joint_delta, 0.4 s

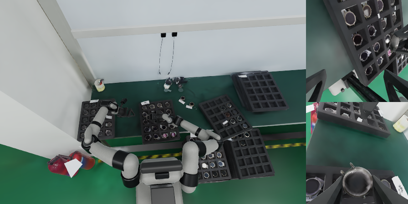R joints -28 48 -51 -114 9 1 -31, 431 37 132, 23 87 -44, 92 -5 39, 39. L joints -59 54 -54 -83 88 67 -24, 451 181 161, 1 -60 -80, -30 -76 57, 80. Camera -90 33 1316, 49 -3 -87, -9 -100 -1

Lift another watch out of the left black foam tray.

R503640505432575502526489 L486530482492528495562501
